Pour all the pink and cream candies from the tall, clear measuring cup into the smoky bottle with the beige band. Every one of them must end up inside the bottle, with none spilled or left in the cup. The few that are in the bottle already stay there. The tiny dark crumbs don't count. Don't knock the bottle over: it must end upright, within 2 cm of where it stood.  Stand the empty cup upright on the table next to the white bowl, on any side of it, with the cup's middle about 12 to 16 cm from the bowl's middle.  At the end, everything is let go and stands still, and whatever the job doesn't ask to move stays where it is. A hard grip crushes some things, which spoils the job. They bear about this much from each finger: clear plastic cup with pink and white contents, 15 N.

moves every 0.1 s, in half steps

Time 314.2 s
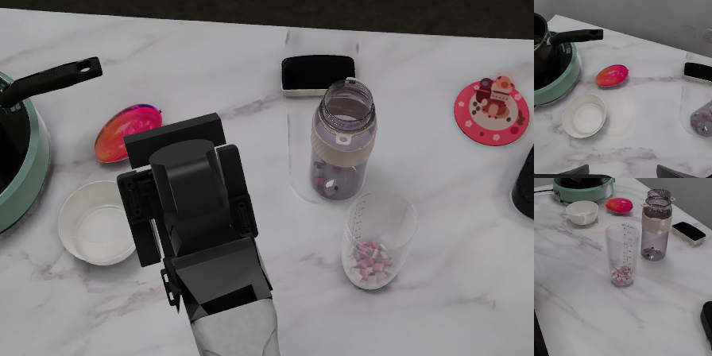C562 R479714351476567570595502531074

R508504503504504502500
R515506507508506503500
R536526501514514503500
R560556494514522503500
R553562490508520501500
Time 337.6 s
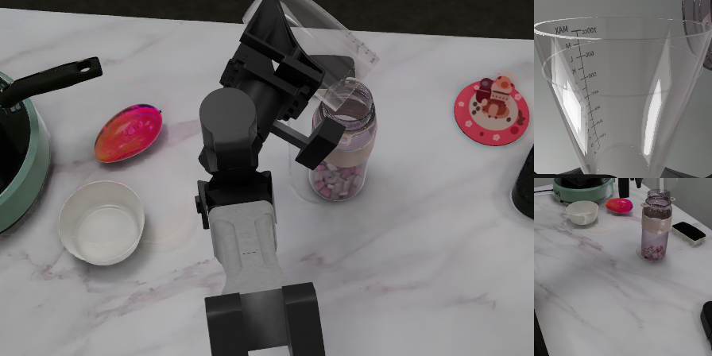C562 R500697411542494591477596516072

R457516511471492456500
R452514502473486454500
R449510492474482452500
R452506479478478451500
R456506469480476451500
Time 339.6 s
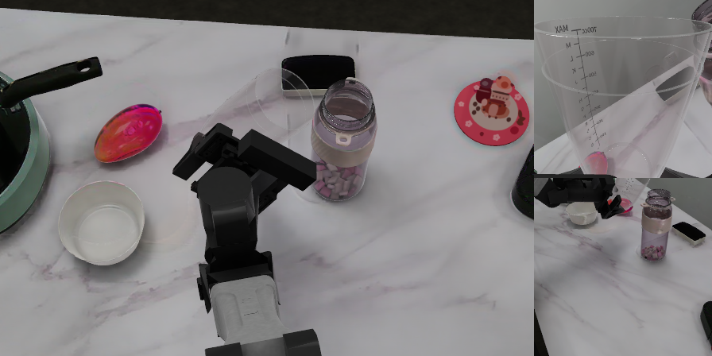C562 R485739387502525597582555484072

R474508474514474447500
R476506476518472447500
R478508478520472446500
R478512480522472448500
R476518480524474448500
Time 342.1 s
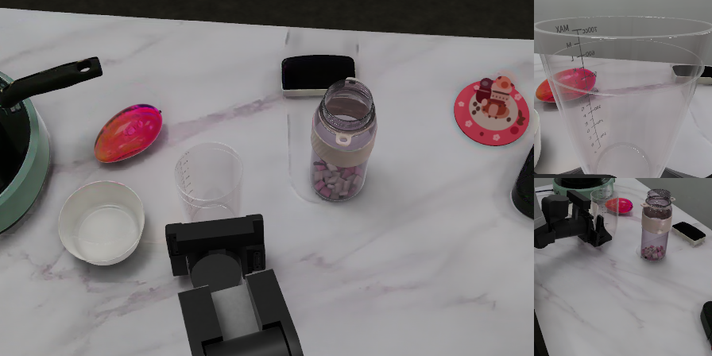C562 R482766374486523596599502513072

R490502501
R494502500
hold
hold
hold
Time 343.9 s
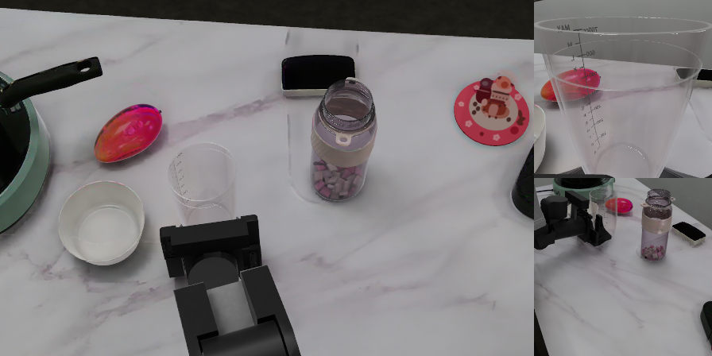C562 R481766374485521597599500515073

R503498486500500502500
R502496478
R505498466
R505490462502500502500
R506494449498500500500
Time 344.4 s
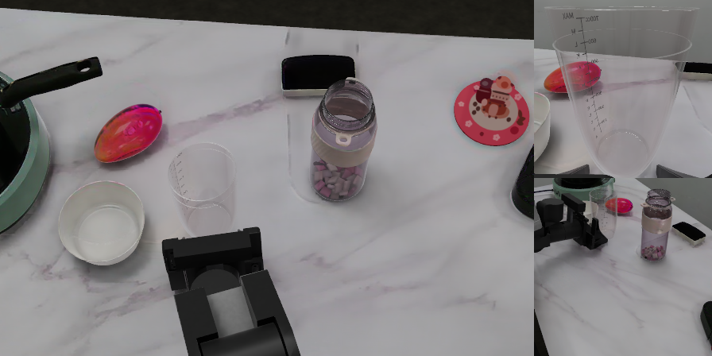C562 R481768369485523596599501516073

R508498441492500499500
R510494441486502497500
R512490449484504497500
R513492461484504497500
R512482469490504499500
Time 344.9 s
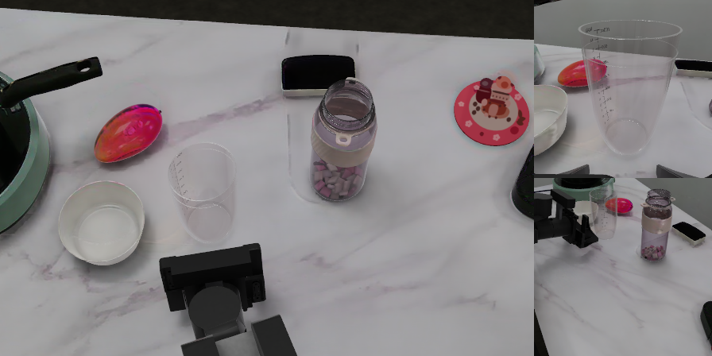C562 R482763360483527595599500517073

R510474469492504501500
R508480475494504500500
R509492483494504500500
R509516485492504499500
R509520487492504499500
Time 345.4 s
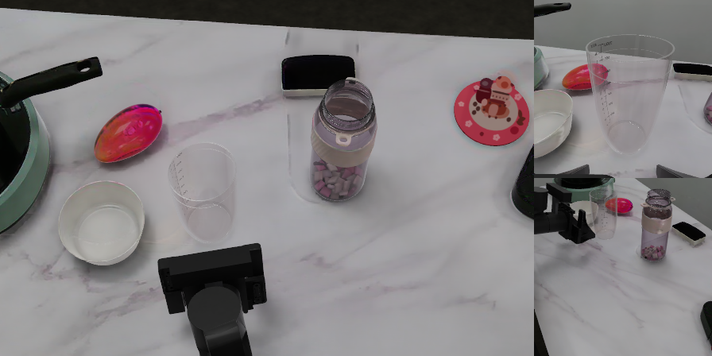C562 R482759358483528594598500518073

R509512489494504500500
R507510491496504500500
R507508491
R506502496
hold
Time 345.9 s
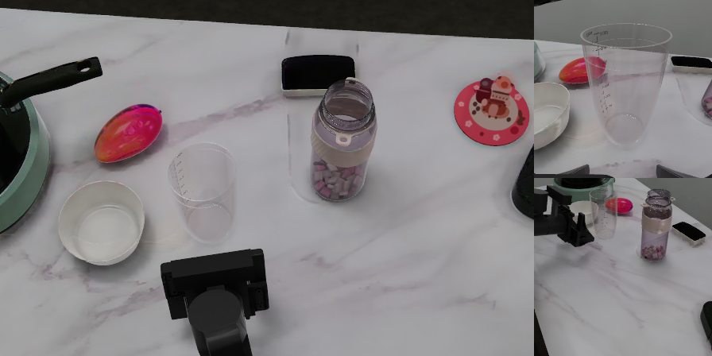C562 R483761357485531594599500516073

R500494502
R500494502
R500494502
R498494502
R498494502
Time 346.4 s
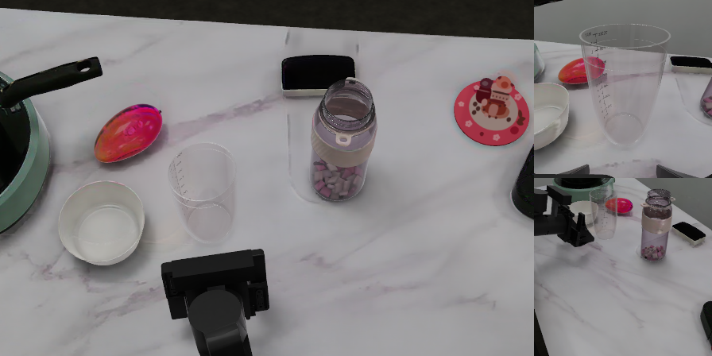C562 R483761357485531594599500516073

R500496502
R500496502
hold
hold
hold
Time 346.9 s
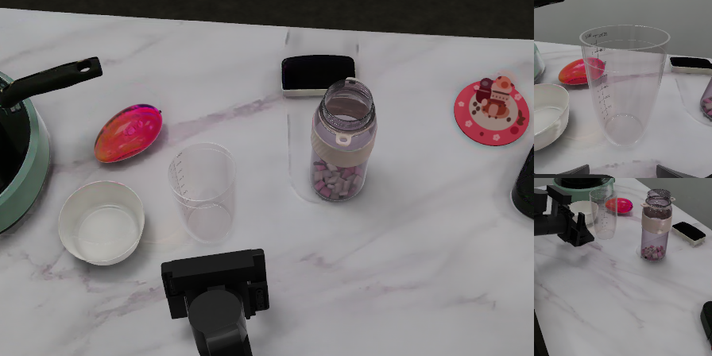C562 R483760357485530594599501516073

hold
hold
hold
hold
hold
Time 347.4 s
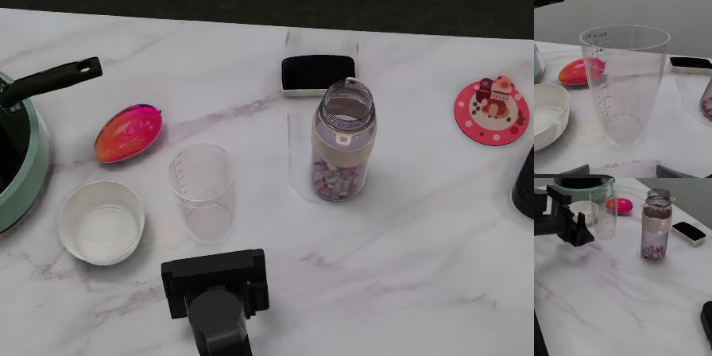C562 R483760357485530594599501516073

done
